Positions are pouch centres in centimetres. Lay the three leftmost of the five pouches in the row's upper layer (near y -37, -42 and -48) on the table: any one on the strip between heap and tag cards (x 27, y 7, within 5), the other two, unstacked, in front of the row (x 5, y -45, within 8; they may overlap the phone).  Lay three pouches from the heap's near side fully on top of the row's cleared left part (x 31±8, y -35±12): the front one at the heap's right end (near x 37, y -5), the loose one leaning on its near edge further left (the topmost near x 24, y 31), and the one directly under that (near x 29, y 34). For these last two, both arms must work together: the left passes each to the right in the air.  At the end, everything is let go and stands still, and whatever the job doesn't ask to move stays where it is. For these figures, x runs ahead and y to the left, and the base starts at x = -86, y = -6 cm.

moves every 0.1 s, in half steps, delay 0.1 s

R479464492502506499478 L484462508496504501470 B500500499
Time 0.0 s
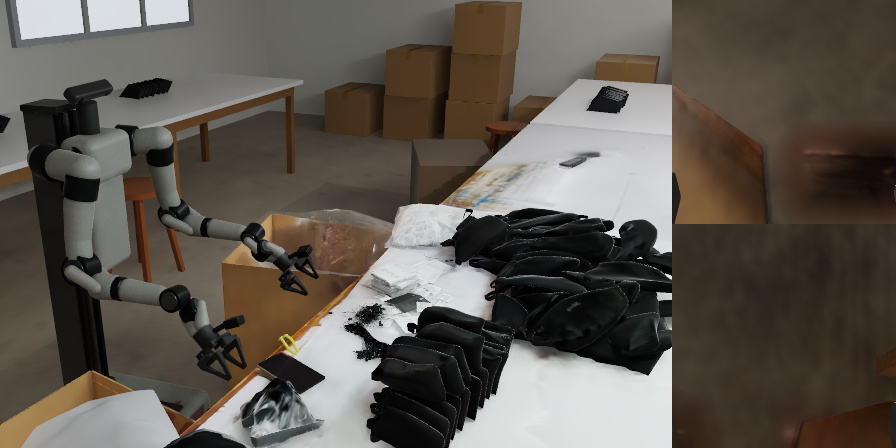C520 R439749646566566464471478407089e329696691 L482748775574566488467521408089e367695806

R458424487506512498478 L465424516493506504470
R448402477505514496489 L459402522491508503483
R444410478504514499500 L456408527491508505500
R446410482504514499500e478512518 L453414524492508507500
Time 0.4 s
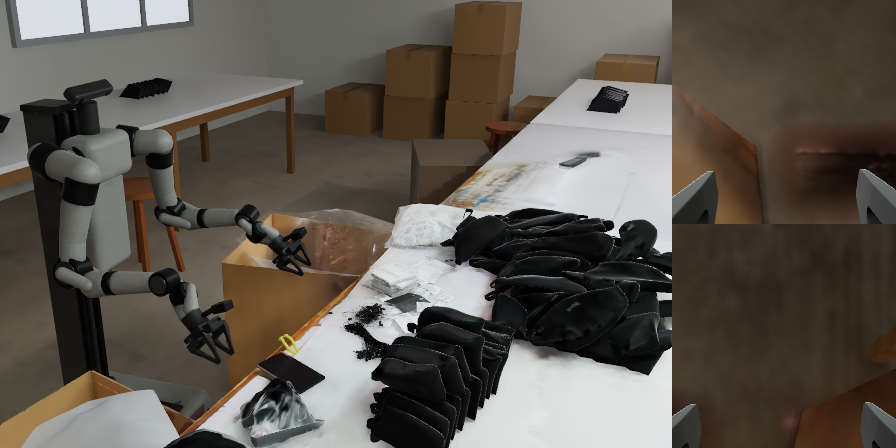C520 R430731643564566462463483409066e324698692 L475730779572567481461515409058e363695813

R442414483506514500500e486512521 L454414521492508507500
R447412486508514497500 L456408519491508505500
R452408489507512496500 L455410517491510505500
R452408489507512496500 L455410517491510505500
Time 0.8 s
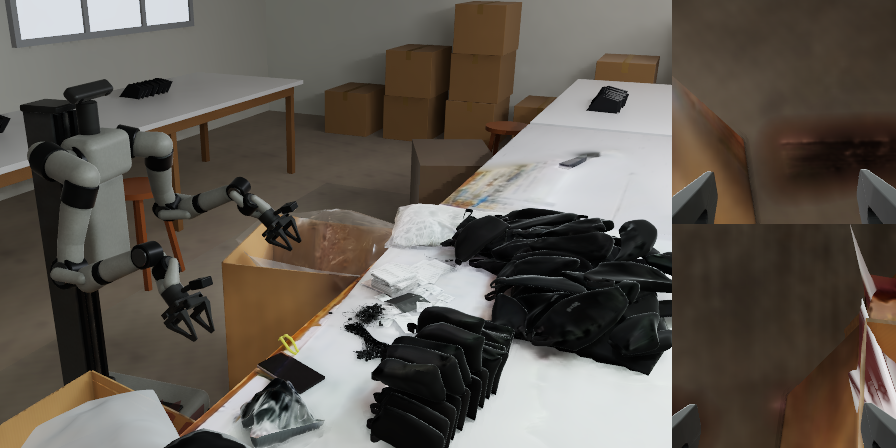C520 R418714639560568457453486413066e322699694 L467711783568568473456508410058e360694820

R450408489508512497500 L455410517491510505500
R452408489508512497500 L454406515491510505500
R456400487506512494500 L456406514491510505500
R456400487506512494500 L458404514491510503500
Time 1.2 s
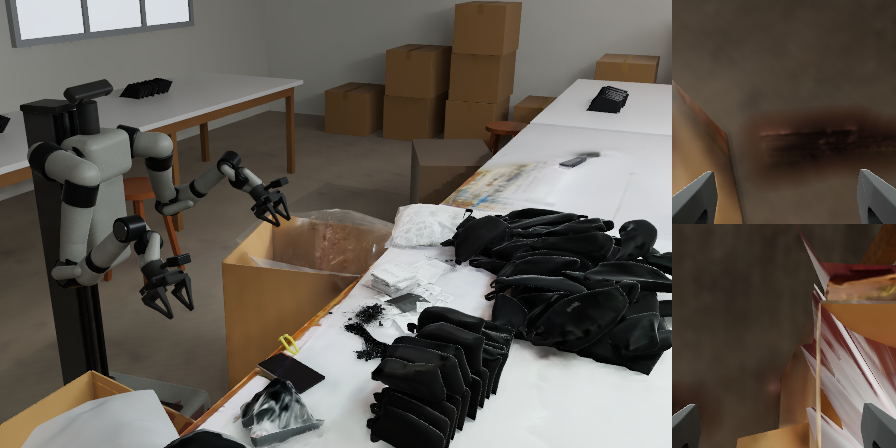C520 R408697637558569456445493417066e322697693 L458693787563569463450499413058e360689827

R447398480499510490500 L458398520493508504500
R465432484499508498500 L473438513
R491470503504504507500 L491474503
R480456498504504501500 L477458508499502503500e471424533
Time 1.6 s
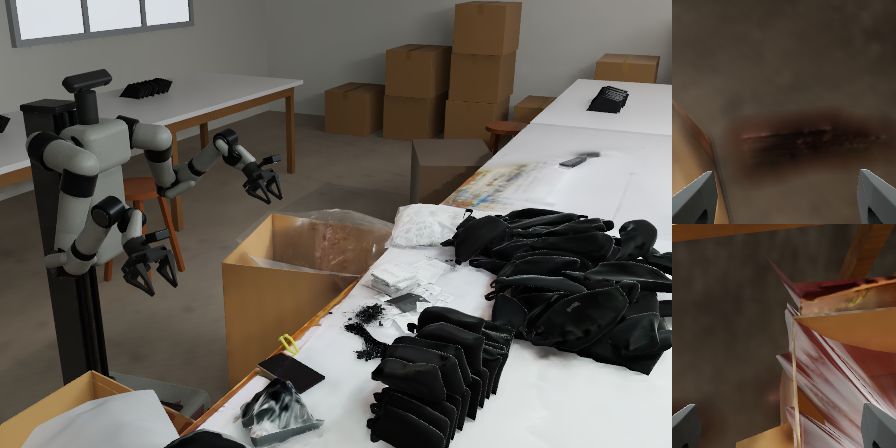C520 R401684634557568453440495420066e320689692 L453681789560568458447495416058e357676835

R478454497507506502500 L481454513e471416539
R467434490503508495500 L477432520498504501500
R482448502507506502500 L478460511497504505500
R477454495504508505500 L489476506
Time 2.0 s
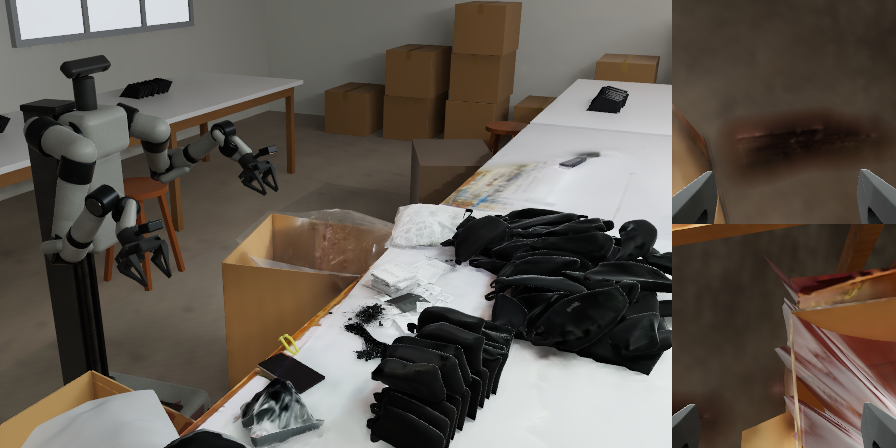C520 R395676632555568452436498423066e319680695 L449671793560568457446494416058e352664840

R485458501506504504500 L493494492
R482460497503506503500 L494494502e478426524
R484466495503506501500 L497492503e485432524
R488472496 L495494504
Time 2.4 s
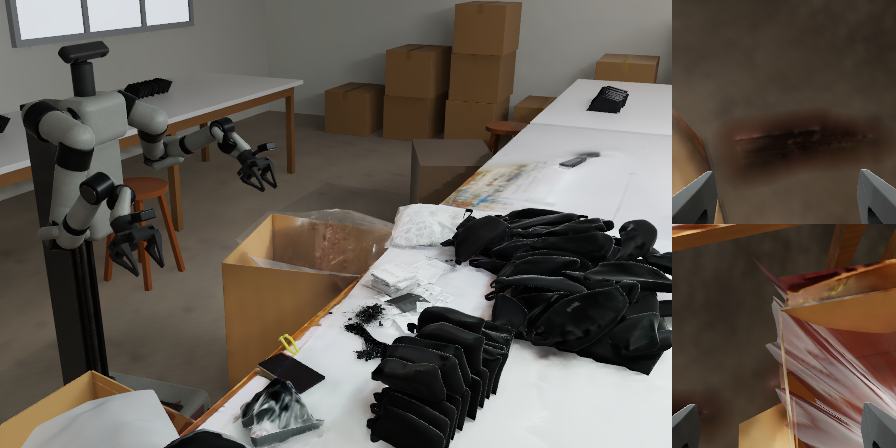C520 R393670632553570452434499425066e317672696 L448670791558568455444493417058e348654842

R488478496
R491480499503502501500 L501506502
R491482497 L500508500e492462513
R491480499 L498504501
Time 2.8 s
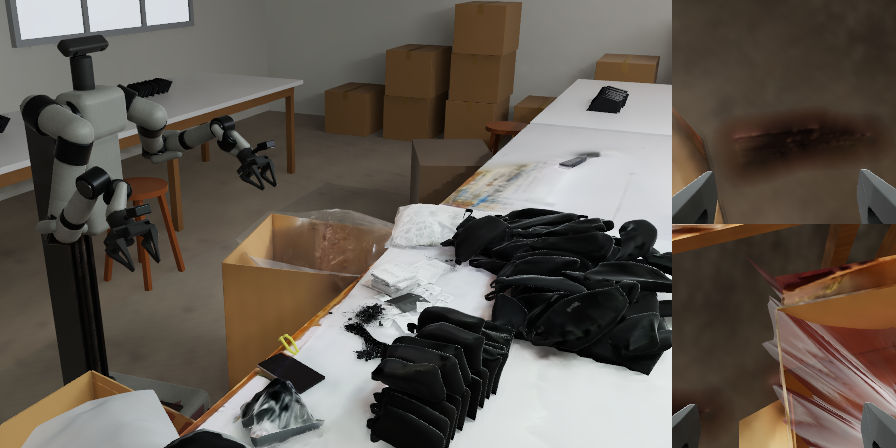C520 R392667632553570452433500425066e317668697 L448671792558568456445493417058e347649844

R491482497500504500500
R493488498
R497490499 L498508501
R497494499 L501506502
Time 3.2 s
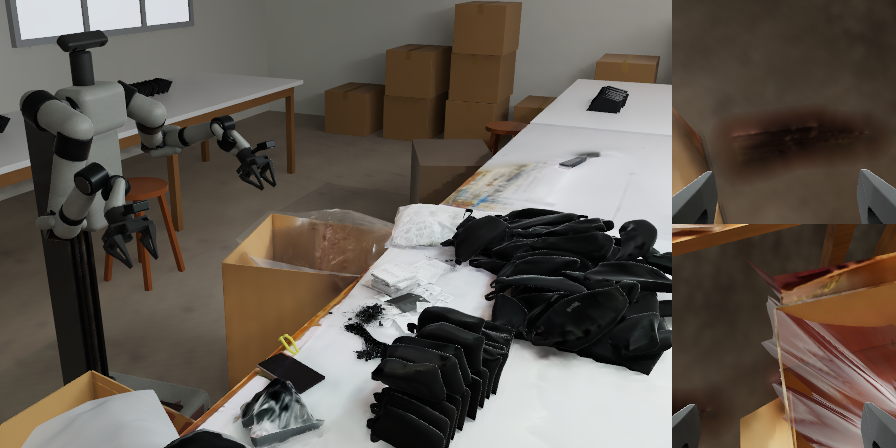C520 R391666631552571452432500426066e317666698 L448670791558568455445493417058e347645845

R497496499 L500504500
R497494499
R497494499
R499496498
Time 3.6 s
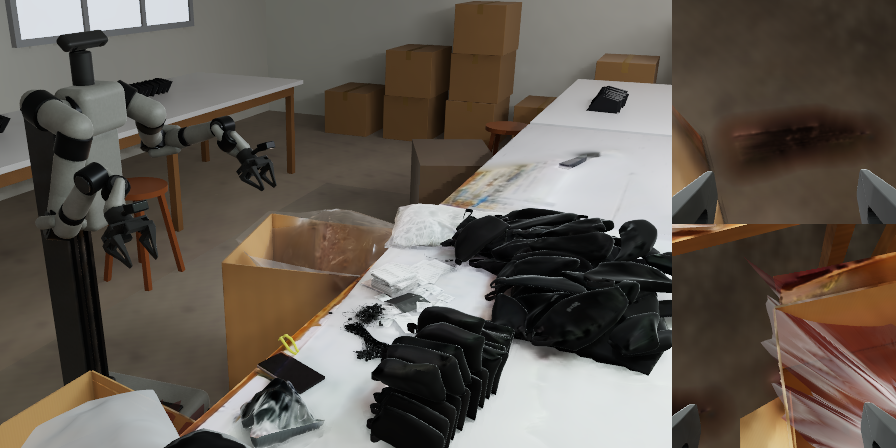C520 R390666631552571452432500426066e317666698 L448670791558568455445493417058e346645845

hold
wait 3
B505500500
B510501500
B515501501
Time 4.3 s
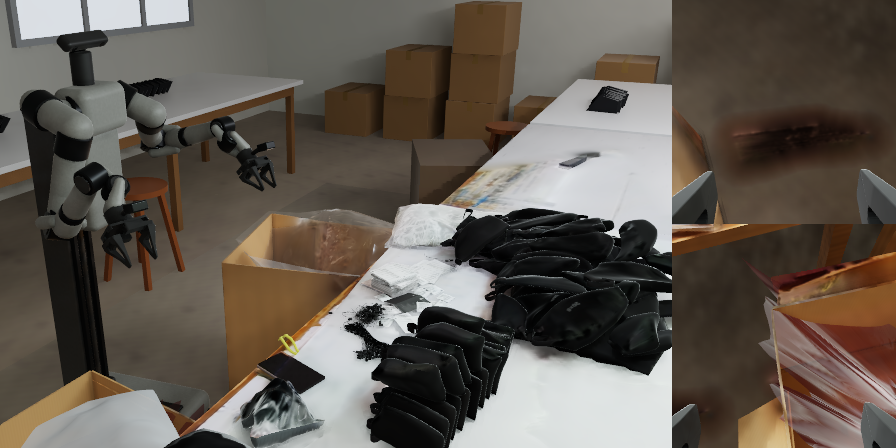C520 R391666631552571452432500427066e318666698 L449670791558568455445493417058e347645845

B518501501
B519502501
B519502501
B519502501
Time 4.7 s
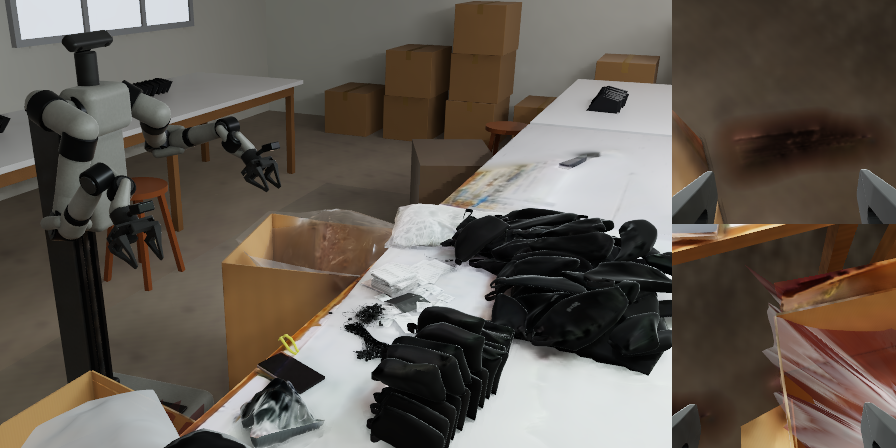C520 R395666630552571452432500427066e322666696 L453670790558568455445493417058e351645844

B519502501
B519502501
B519502501
B520502501
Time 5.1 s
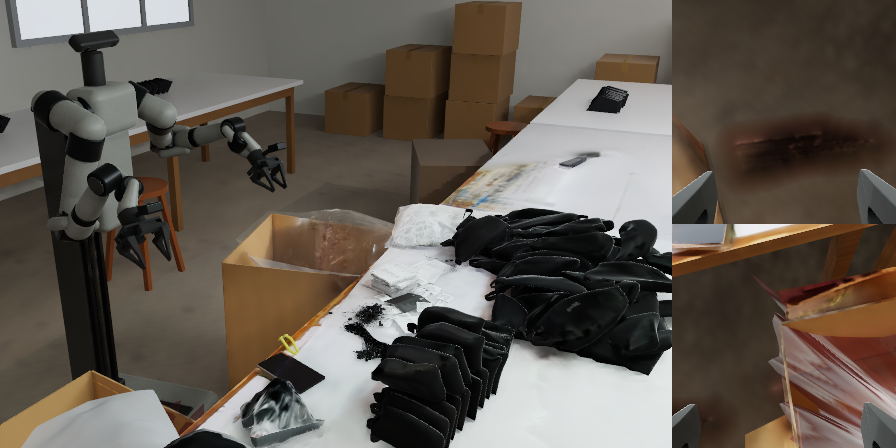C520 R400666629552571452432500427066e327666695 L458670789558568456445493417058e356645843

B520502501
B520502501
B519502501
B519502501
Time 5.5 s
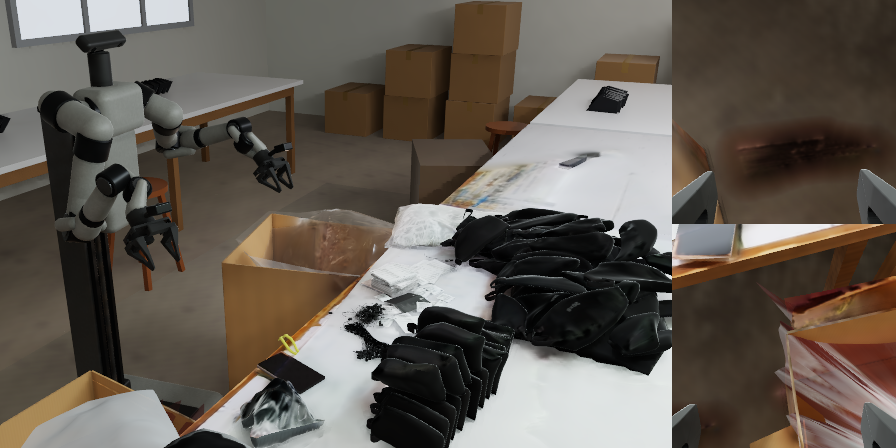C520 R406666627552571452432500426066e332666694 L463670788558568456445493417058e361645841

B519502501
B519502501
B519502501
B519502501
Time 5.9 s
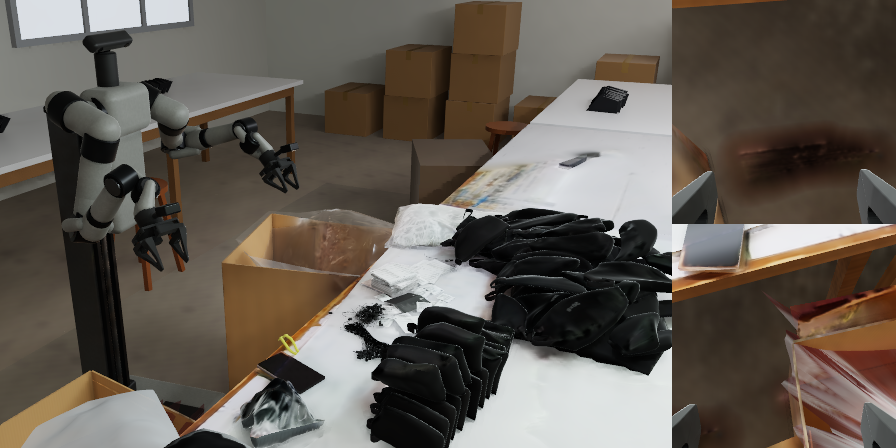C520 R411666626552571452432500426066e337666693 L468670787558568456445493417058e366645840

B519502501
B519502501
B519502501
B519502501
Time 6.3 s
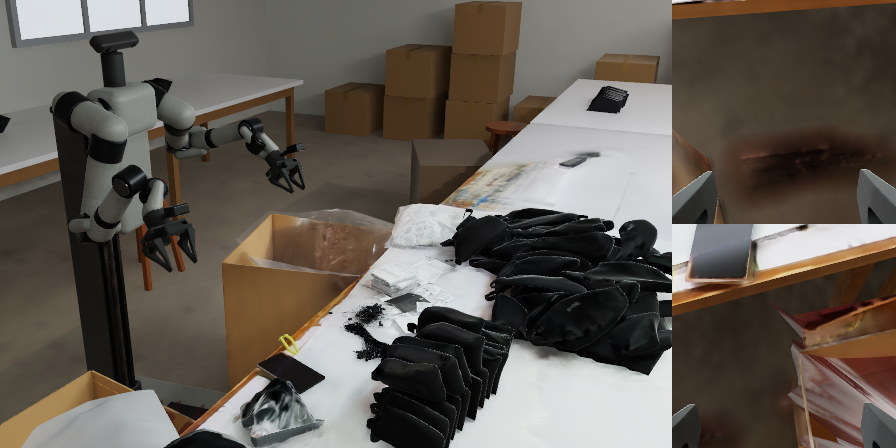C520 R416666625552571452433500426066e342666691 L473670786559568456445493416058e371645839

B519502501
B519502501
B519502501
B519502501
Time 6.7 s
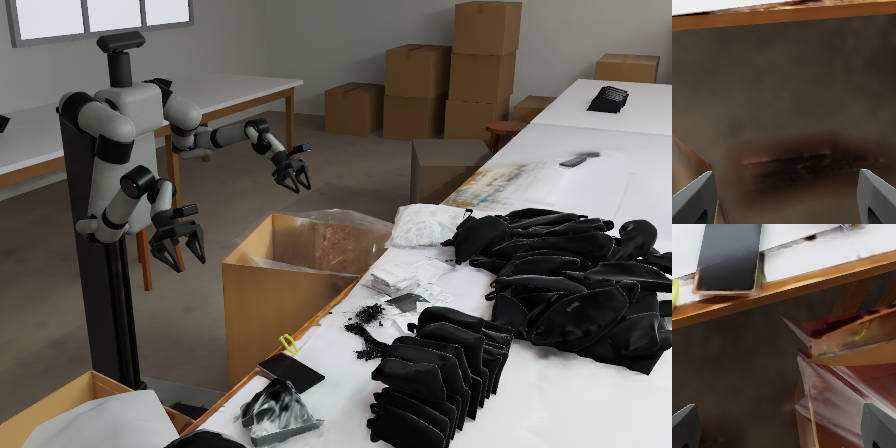C520 R421666624552571452433500426066e347666690 L478670785559568456446493416058e375645838

B520502501
B520502501
B520502501
B519502501
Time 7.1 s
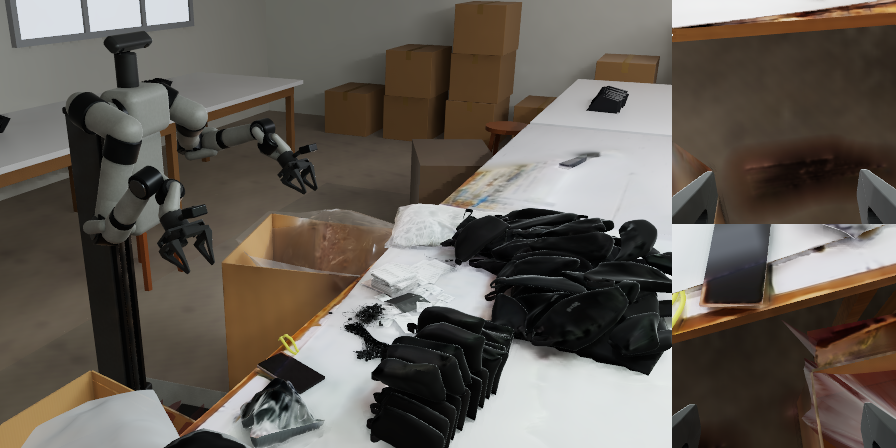C520 R426666623552571452433500426066e352666689 L483670784559568456446493416058e380645837

B519502501
B519502502
B519502502
B519502501
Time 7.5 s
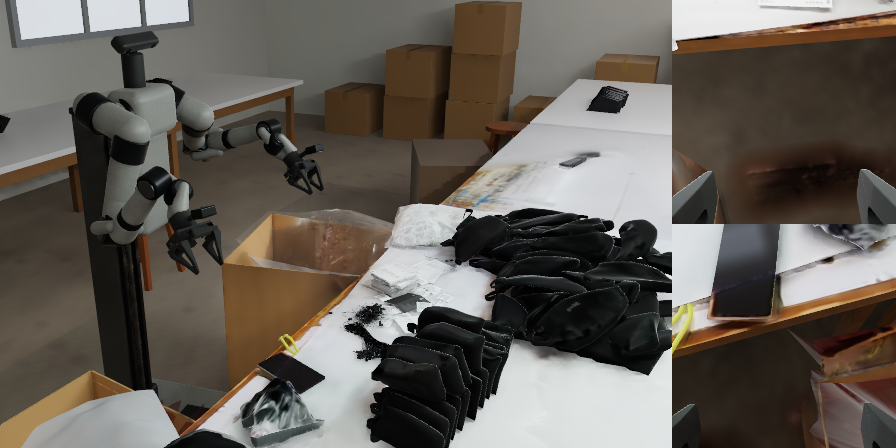C520 R432666622552571453433500426066e357666688 L487670783559568456446493416058e385645835

B519502501
B519502501
B519502501
B519502501
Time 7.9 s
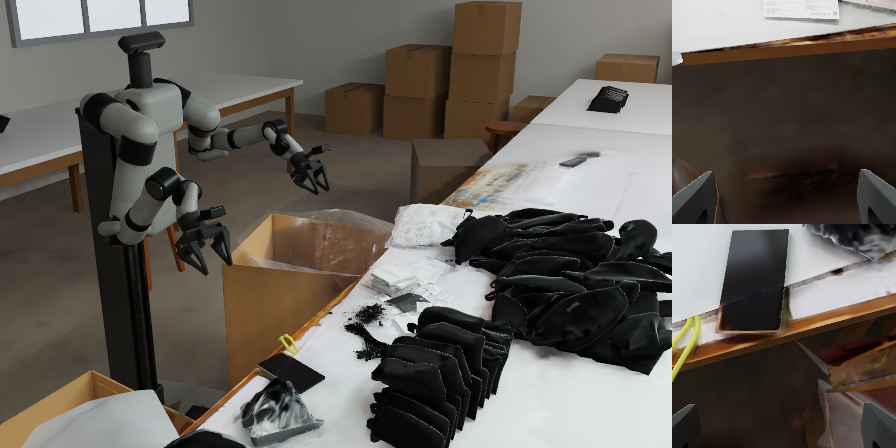C520 R437666621553571453433500426066e362666687 L492670782559568456446493416058e390645834

B519502501
B519502501
B519502501
B520502501
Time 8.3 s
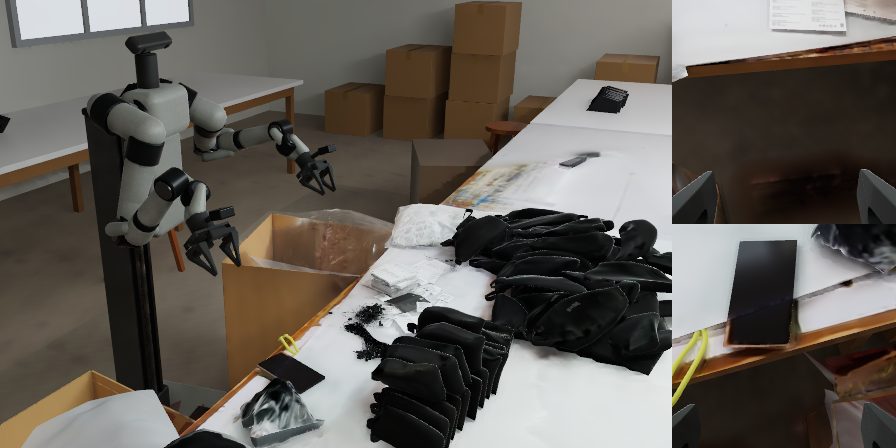C520 R442666620553571453433500425066e367666685 L497670781559568456446493416058e394645833

B520502501
B520502501
B519502501
B519502501
